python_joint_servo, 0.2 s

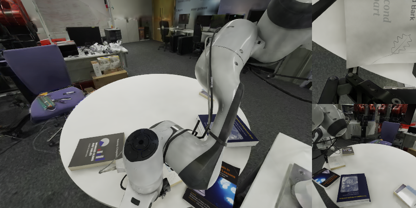R joints -14 60 59 -120 -76 131 -69, 368 397 16, 1 1 -100, -31 -95 -1, 87. Camera 228 464 562, 63 -50 -60, -64 -77 -3
arm.servo_j([-0.244, 1.055, 1.023, -2.098, -1.332, 2.280, -1.210])
arm.gripper.move(0.087)

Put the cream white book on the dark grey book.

arm.servo_j([-0.204, 1.092, 0.991, -1.960, -1.266, 2.250, -1.045])
